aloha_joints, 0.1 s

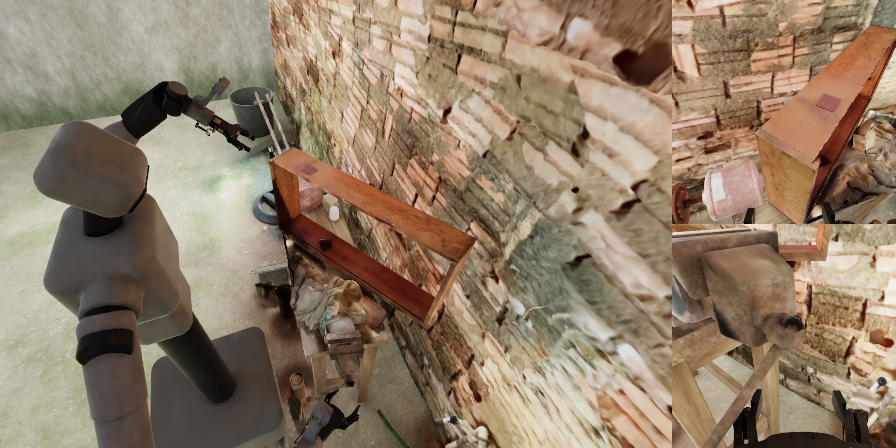R joints -11 41 -10 -61 36 -26 38, 426 -353 -30, 82 48 -31, 50 -86 0, 70. L joints 73 62 -100 -117 -69 57 -43, 357 422 410, 74 -32 -60, -39 -92 1, 70. Camera 294 -616 1017, 25 65 -71, 94 -35 0
[1.273, 1.086, -1.744, -2.037, -1.205, 0.997, -0.743, 1.00, -0.189, 0.716, -0.167, -1.057, 0.629, -0.454, 0.655, 1.00]

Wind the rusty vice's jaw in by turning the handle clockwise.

[1.273, 1.086, -1.744, -2.037, -1.205, 0.997, -0.743, 1.00, -0.191, 0.717, -0.167, -1.060, 0.629, -0.452, 0.654, 1.00]
